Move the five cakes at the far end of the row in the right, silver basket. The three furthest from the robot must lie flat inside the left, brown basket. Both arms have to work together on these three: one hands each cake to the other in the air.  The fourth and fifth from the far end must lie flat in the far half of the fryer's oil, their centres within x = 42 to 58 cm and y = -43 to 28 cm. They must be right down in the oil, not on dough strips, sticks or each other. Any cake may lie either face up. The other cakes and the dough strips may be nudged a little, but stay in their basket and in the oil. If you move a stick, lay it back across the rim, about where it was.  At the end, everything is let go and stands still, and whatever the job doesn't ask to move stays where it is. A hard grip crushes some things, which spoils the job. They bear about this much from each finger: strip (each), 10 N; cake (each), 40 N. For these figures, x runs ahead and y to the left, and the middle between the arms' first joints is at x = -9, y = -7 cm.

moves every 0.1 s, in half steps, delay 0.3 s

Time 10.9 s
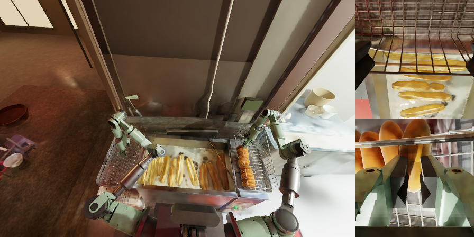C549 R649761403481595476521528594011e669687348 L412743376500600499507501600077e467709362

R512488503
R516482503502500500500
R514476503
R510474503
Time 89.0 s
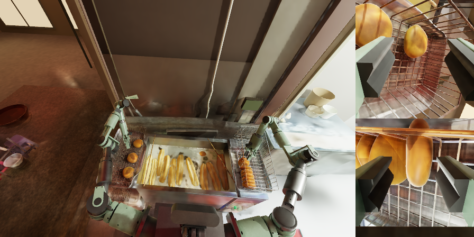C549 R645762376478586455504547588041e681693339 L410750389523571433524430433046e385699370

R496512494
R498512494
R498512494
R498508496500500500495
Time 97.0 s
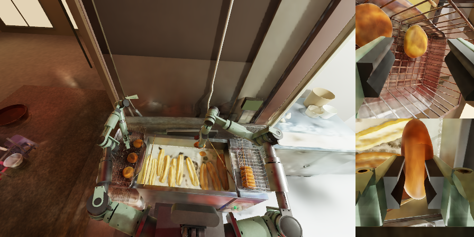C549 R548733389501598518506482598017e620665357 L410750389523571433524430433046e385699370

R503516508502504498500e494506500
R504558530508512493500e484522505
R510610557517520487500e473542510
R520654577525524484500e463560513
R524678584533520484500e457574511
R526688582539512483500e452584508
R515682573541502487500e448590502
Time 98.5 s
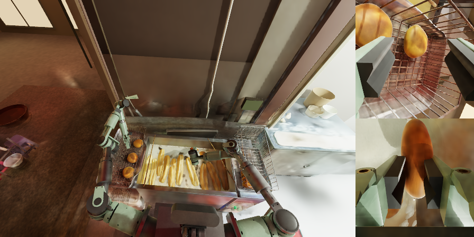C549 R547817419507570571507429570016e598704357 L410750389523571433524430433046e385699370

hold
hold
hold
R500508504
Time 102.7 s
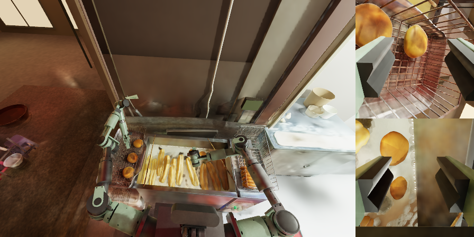C549 R542786401506576565509435575042e607692359 L410750389523571433524430433046e385699370

R503472490e504486500
R500496498
hold
hold
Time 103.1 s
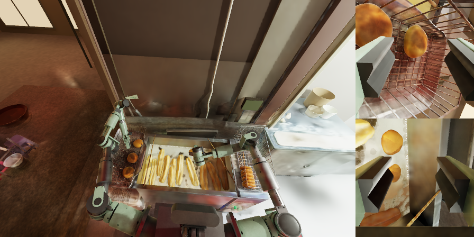C549 R543770394504577564506436576042e610681359 L410750389523571433524430433046e385699370

hold
hold
hold
hold
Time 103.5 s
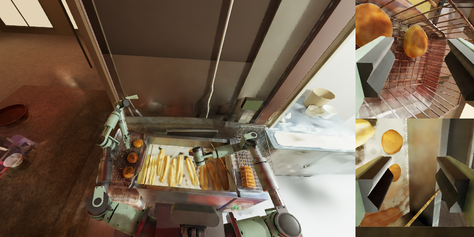C549 R543769394504577564506436576042e610681359 L410750389523571433524430433046e385699370

hold
hold
hold
hold
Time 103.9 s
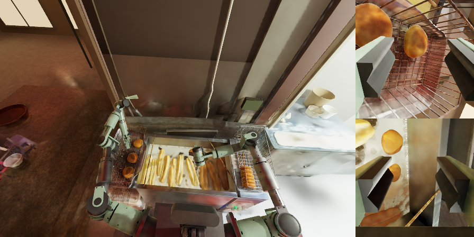C549 R543769394504577564506436576042e610681359 L410750389523571433524430433046e385699370

hold
hold
hold
hold
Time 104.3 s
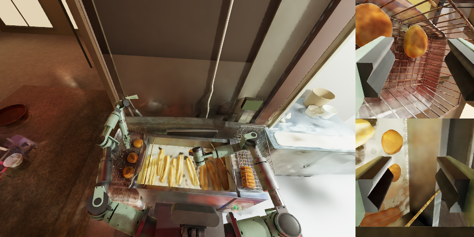C549 R543769394504577564506436576042e610681359 L410750389523571433524430433046e385699370

done
